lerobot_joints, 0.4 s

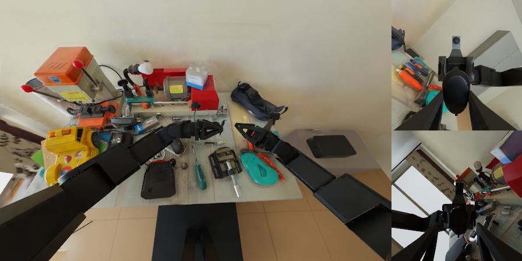R joints -6 37 34 -79 -94 60 19, 457 -143 198, 35 90 26, 68 -5 -73, 49. L joints 24 -19 -54 76 89 -43 -31, 456 -68 187, -2 -100 8, -66 7 75, 33. Torso joints 20. Base. Camera 216 25 594, 49 -1 -87, 0 -100 1
{"right_j1.pos": -5.9, "right_j2.pos": 37.1, "right_j3.pos": 33.7, "right_j4.pos": -78.6, "right_j5.pos": -93.7, "right_j6.pos": 59.5, "right_j7.pos": 19.1, "right_grip.pos": 49, "left_j1.pos": 23.7, "left_j2.pos": -19.3, "left_j3.pos": -53.7, "left_j4.pos": 75.9, "left_j5.pos": 88.9, "left_j6.pos": -43.3, "left_j7.pos": -31.1, "left_grip.pos": 33, "t1.pos": 20.0, "forward.pos": 0.0, "left.pos": 0.0, "turn_left.pos": 0.0}

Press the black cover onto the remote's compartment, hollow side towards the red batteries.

{"right_j1.pos": -7.6, "right_j2.pos": 41.4, "right_j3.pos": 35.9, "right_j4.pos": -70.6, "right_j5.pos": -102.4, "right_j6.pos": 68.4, "right_j7.pos": 23.1, "right_grip.pos": 50, "left_j1.pos": 25.1, "left_j2.pos": -21.3, "left_j3.pos": -54.0, "left_j4.pos": 75.7, "left_j5.pos": 89.1, "left_j6.pos": -44.7, "left_j7.pos": -33.4, "left_grip.pos": 28, "t1.pos": 20.0, "forward.pos": 0.0, "left.pos": 0.0, "turn_left.pos": 0.0}
